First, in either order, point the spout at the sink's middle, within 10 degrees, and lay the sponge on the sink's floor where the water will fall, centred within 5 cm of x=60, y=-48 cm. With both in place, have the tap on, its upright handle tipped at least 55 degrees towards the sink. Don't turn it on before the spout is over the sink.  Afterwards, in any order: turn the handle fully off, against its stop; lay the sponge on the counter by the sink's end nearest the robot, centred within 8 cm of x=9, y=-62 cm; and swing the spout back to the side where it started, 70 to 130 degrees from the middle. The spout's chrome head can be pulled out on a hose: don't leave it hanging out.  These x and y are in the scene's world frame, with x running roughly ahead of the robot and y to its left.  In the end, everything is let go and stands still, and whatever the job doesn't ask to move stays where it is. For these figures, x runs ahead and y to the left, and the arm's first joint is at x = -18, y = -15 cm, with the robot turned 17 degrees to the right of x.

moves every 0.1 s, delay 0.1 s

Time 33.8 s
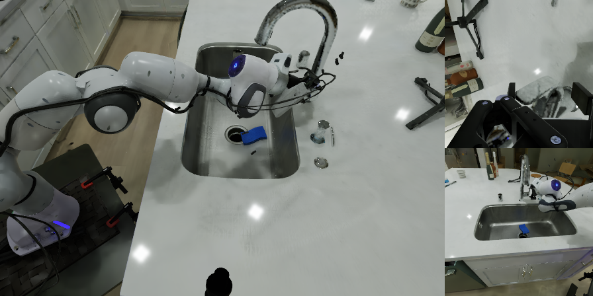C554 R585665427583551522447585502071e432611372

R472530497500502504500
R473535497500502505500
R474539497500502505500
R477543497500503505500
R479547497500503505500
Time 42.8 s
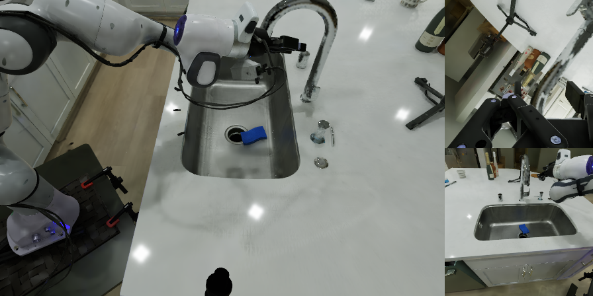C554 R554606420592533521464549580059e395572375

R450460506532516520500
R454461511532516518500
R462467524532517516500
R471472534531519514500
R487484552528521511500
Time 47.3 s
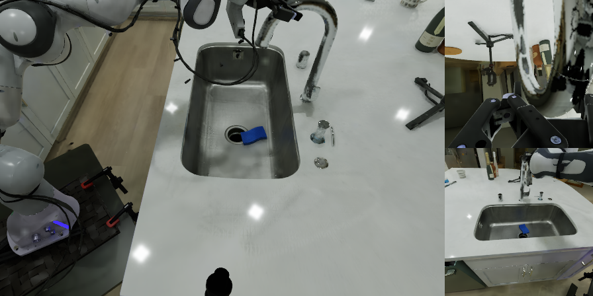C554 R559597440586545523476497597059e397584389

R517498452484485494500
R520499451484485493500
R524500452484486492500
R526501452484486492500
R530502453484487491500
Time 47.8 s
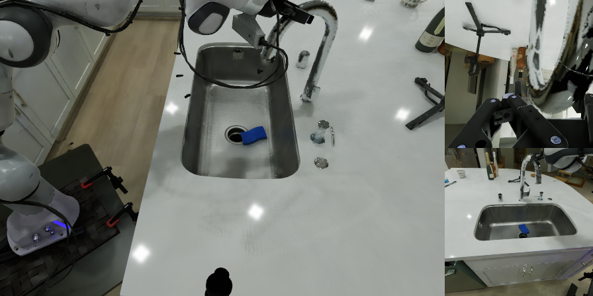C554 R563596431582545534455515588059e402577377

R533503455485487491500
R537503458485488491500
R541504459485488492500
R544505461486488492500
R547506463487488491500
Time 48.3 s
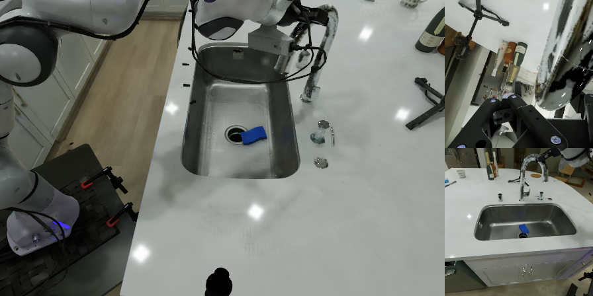C554 R569594422577545545439535571059e410576367

R551506465488489490500
R554506467489490489500
R548507472492495491500
R546508475494497490500
R544508479495498489500
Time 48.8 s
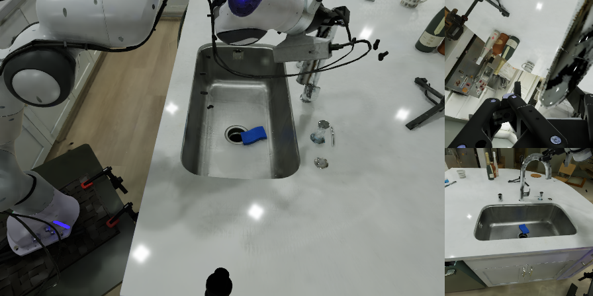C554 R578593416573544553432550553059e418581361

R542508481496498489500
R538509482498499492500
R535509484499501493500
R533509485499501493500
R531509485499502493500
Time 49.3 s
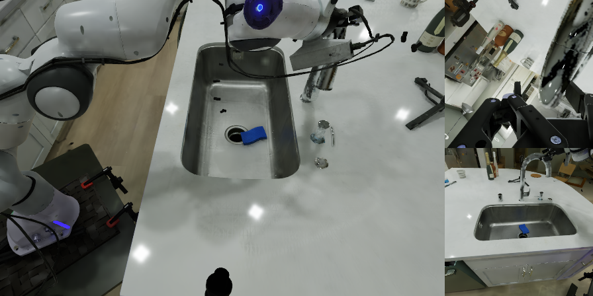C554 R584592414573540556433560545059e425588359

R530509486499502493500
R530509486499502493500
R528509487500502494500
R524510487501503495500
R521510488501504497500
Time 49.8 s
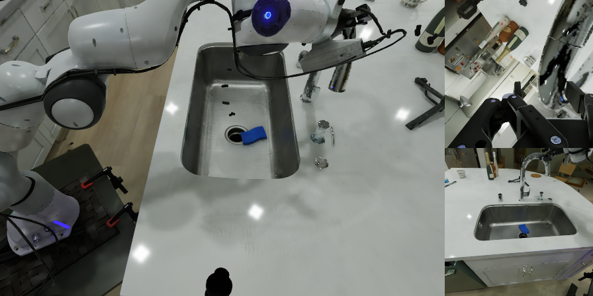C554 R589591413574536557437566540059e429593359

R518511488502504498500
R517511488502504499500
R516511488502504499500
R515511489502504499500
R513511489501504500500
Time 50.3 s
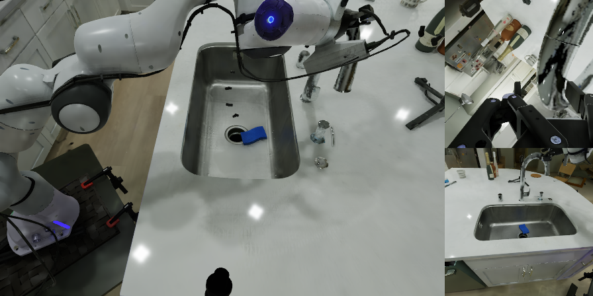C554 R590591413574535557437566541059e430596359

R512511489501504500500
R512511489501504500500
R511511489501504500500
R509511490500504501500
R507510491500503501500
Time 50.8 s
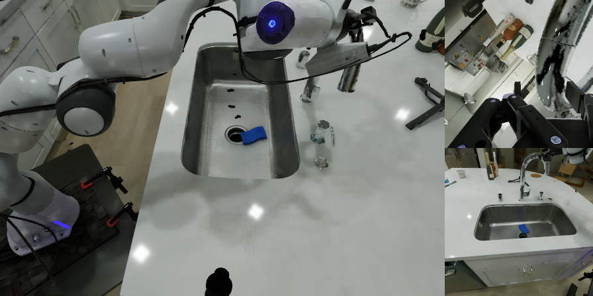C554 R592592412575533557439566543059e432598359

R505509493499503501500
R504509493
R504509493
R503509493
R503509493
R491509489
R488510489
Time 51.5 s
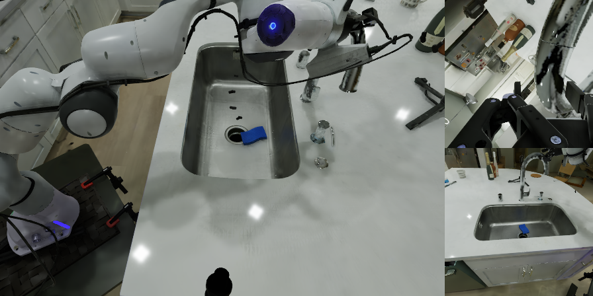C554 R592592412576533556439566544059e431597358

R472510486498501500500
R452503478498500502500
R434496473498499504500
R417505481503503514510
R406517491507508523510
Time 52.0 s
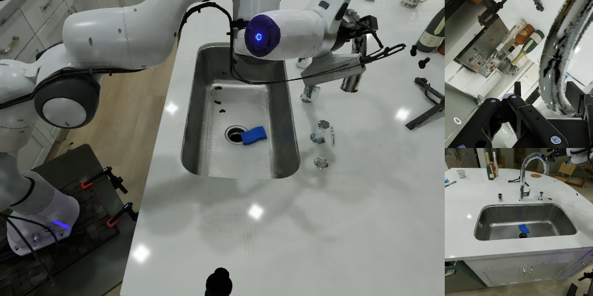C554 R587589401581530551444566550061e422585357

R404537503511512530513
R407552508512516535506
R413558508513518536510
R418559505514519536506
R420566507513521536509
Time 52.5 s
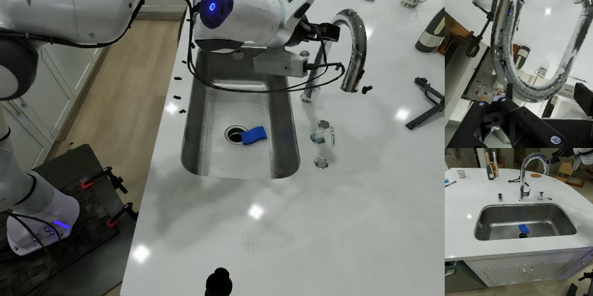C554 R564598405576549542439535571081e404568356

R421572509512521536505
R426583516508519534506
R430591522504516533500
R439595525499513530500
R448595526496510526500
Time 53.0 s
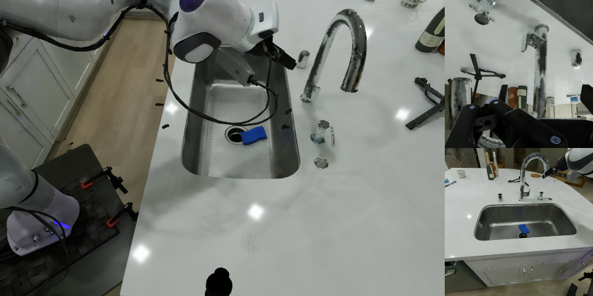C554 R545623414563571532450506587088e396564360

R458595527492508523500
R465596528490507521500
R469595529488506520500
R473592530488506519500
R477590530487506518500
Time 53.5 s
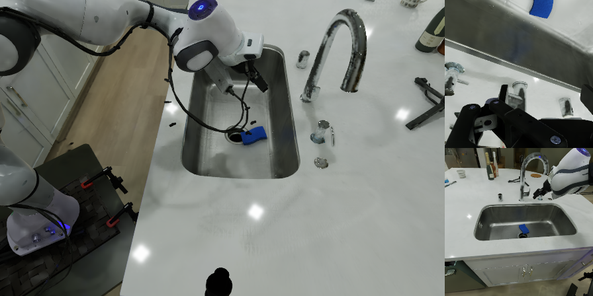C554 R533656428546586521457502590088e400572371

R480589529487506517500
R484590527488505516500
R488591525489505515500
R496593519491504512500
R504593514493503510500
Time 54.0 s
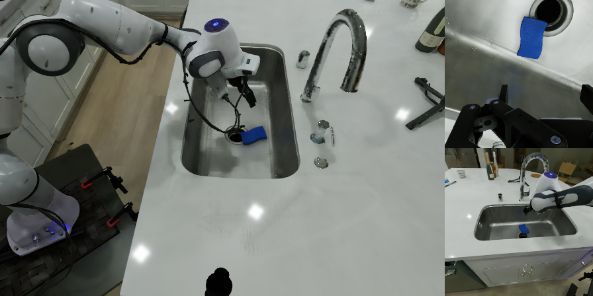C554 R529692440532595507461506592088e409592386

R512592507496503507500
R516590504498502506500
R516577502499502504500
R515564503500501503500
R509539505
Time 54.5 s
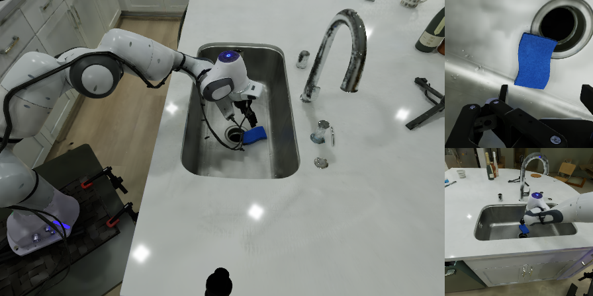C554 R535721440528596503462508592088e418611390

R503519506
R499505505
R495499504
R493499501500502503500
R492501499500502503500
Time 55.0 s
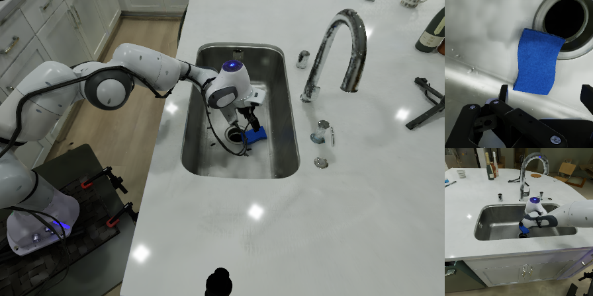C554 R538725442529596505462507592088e421619390

R491502497499501503500
R492501497499501503500
R494500497
R495499498
R497498498
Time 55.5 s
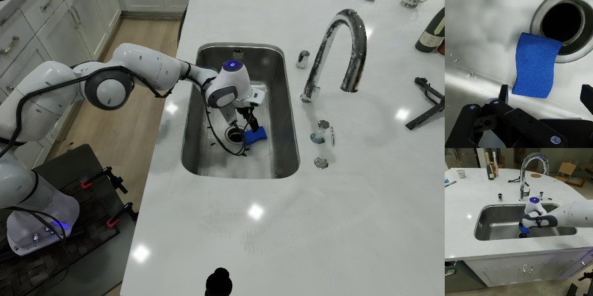C554 R536726442527596504463507592088e421619390

R498498499
R498497499
R498497499
R498498499
R498499499
R498501498
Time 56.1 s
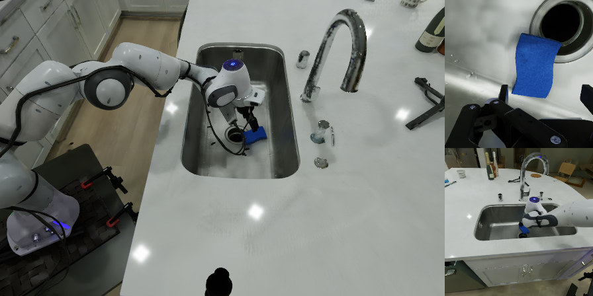C554 R536726442526596504463507593088e421619390

R498501499
hold
hold
hold
hold
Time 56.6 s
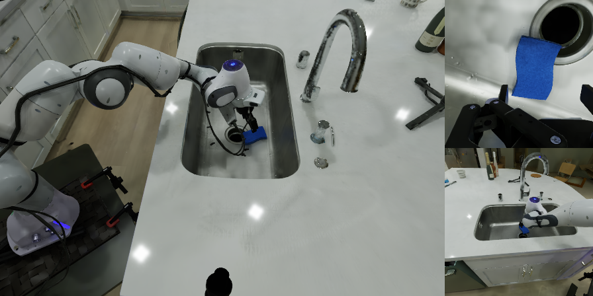C554 R535726442526597504463506593088e421619390

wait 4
R505514499504501499500
R509528499507502498500
R511534499509502497500
R514538501508501498500
R515537502506500498500
R514527505504499498500
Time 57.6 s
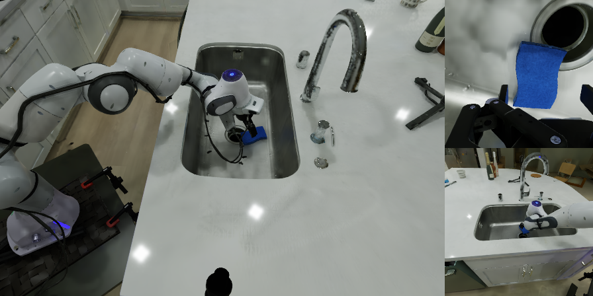C554 R536735440527596508466502594088e423622389

R516523509504499498500
R516520511504498498500
R516520511504499498500
R514517509503499498500
R513516508503499499500
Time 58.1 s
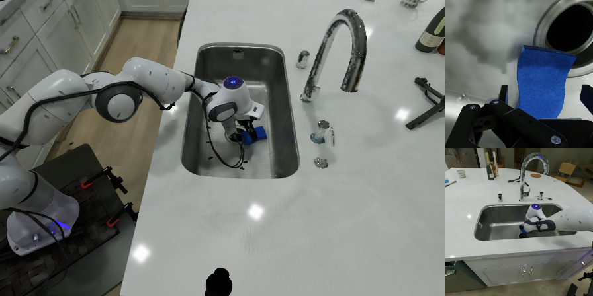C554 R538741441528596509465501594088e425628388

R512516508503499499500
R512516507503500499500
R511517507
R510517507
R509515507
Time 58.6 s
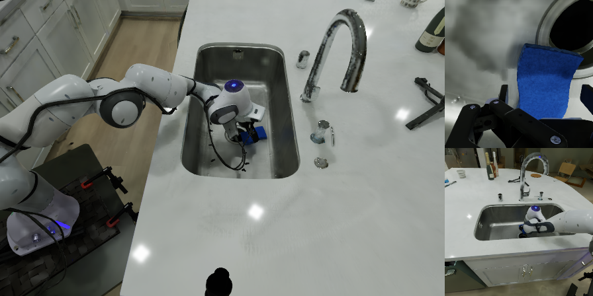C554 R539744442529595509464502593088e426634387

R508512506
R507509505
R506508505
R505507504
R505504506
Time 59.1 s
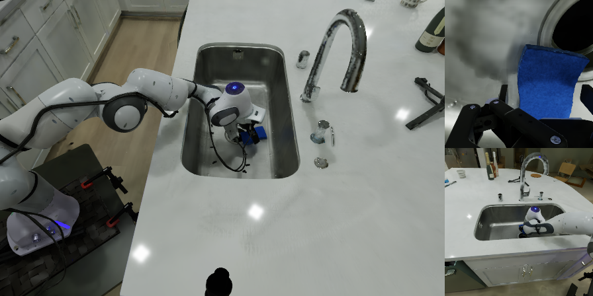C554 R540747441528596509465501594088e426637386

R506499508
R506493510
R504491509
R502493506
R501497502
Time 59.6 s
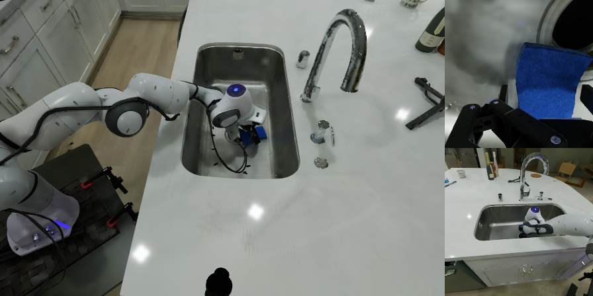C554 R541747443529595512465499594088e427640385

hold
R499501498
R499501498
hold
hold
